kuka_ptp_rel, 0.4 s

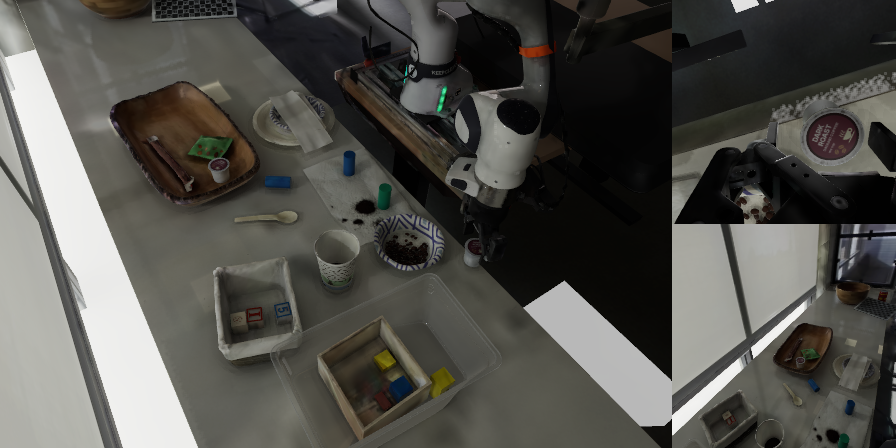R joints 56 24 7 -134 -9 157 87, 219 465 39, -1 0 -100, 30 96 0, 78. Camera 805 874 871, -33 -56 -76, -86 51 0

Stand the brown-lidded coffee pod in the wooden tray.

PTP_REL {A1 0.05, A2 0.01, A3 -0.04, A4 -0.14, A5 0.09, A6 0.24, A7 0.15}
GRIP(37.1)
